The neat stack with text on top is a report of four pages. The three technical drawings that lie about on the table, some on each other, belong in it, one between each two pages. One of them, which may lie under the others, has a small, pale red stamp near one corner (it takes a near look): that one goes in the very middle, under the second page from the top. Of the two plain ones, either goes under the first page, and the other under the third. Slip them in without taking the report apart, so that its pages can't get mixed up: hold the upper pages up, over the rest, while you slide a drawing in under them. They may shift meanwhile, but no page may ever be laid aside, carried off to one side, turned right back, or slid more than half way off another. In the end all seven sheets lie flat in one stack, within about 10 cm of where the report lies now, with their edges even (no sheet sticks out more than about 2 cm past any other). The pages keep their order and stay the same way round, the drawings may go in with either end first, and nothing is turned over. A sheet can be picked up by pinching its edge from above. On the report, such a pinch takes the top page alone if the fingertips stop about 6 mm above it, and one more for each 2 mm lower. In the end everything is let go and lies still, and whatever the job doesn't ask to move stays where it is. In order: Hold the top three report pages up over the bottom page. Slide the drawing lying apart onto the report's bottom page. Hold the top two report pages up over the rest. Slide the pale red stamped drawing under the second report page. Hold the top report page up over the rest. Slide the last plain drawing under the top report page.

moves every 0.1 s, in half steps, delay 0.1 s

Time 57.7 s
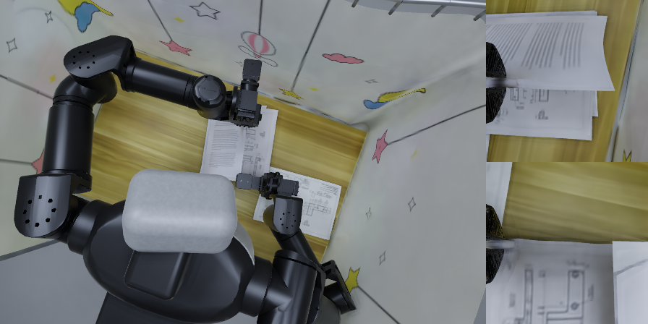C586 R520781244483599503516500599009e557708163 L507741292500600500599500485009e422665303

R470500510
R481500506
R484502504e507502512
R487502505e509502516
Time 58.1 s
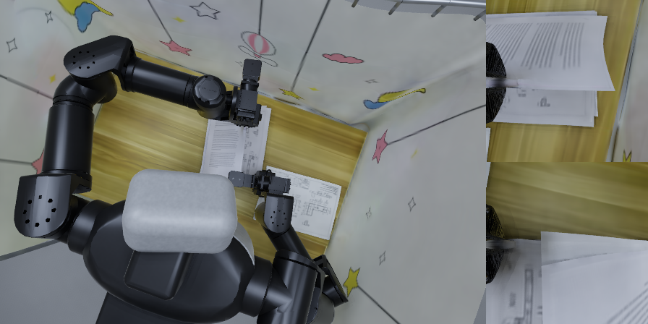C586 R515781245483598503516500599009e554711166 L507741292500600500599500485009e422665303

R487500505
R489500505
R489500505
R491500504
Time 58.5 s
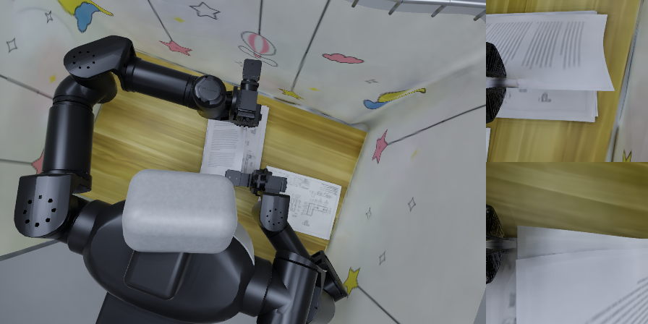C586 R512781246483598503515500599009e554712168 L507741292500600500599500485009e422665303

R491500504e509500511
R491502504e512500513
R494502502
hold
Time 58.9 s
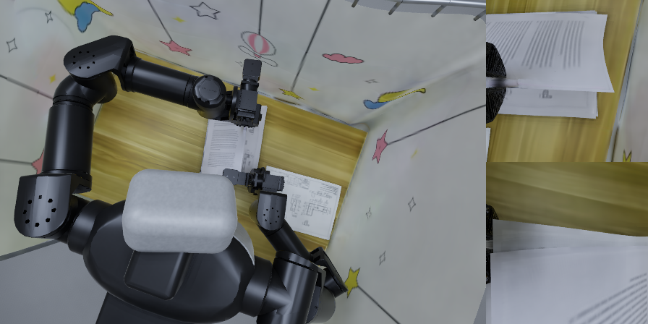C586 R511781247483598503516500599009e555712170 L507741292500600500599500485009e422665303

hold
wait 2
R502500499500500500520
R502500499500500500520
R500500500500500500517
